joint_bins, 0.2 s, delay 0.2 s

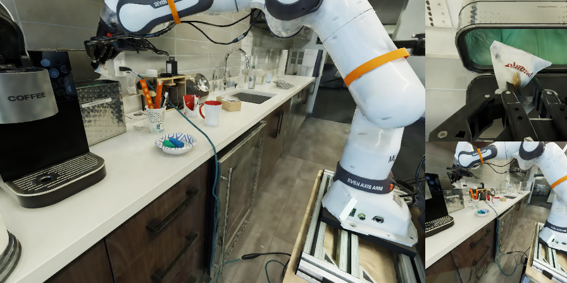R joints 0 39 20 -66 -25 143 18, 873 194 283, 63 9 -77, -12 99 1, 24. Camera 86 637 351, 48 -77 -41, -84 -55 5

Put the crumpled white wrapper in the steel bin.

128 131 126 122 127 133 131 0
